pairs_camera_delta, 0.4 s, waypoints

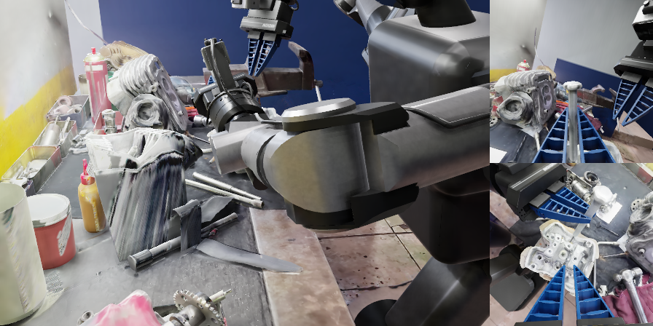R 22 -198 1027, -28 96 5, -76 -26 60, 11. L -57 -171 986, -27 -53 80, 93 -37 7, 12. Camera 432, 0 -92 -40

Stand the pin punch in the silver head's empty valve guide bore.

R: position x=+0 y=+0 z=+0 rotation rx=-0.2 ry=+0.3 rz=+0.3 grip=-1 | L: position x=+4 y=+5 z=+5 rotation rx=+0.1 ry=+0.1 rz=-0.3 grip=-12
